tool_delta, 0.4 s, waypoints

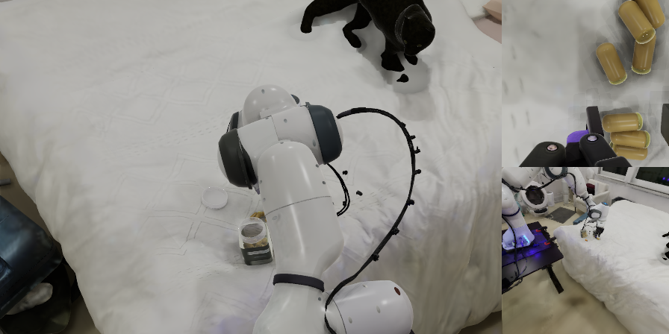R 76 1424 1401, 0 100 0, -39 0 92, 43. Camera 1454, 0 68 74, 100 0 0

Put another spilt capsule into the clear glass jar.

R500497511501500499499
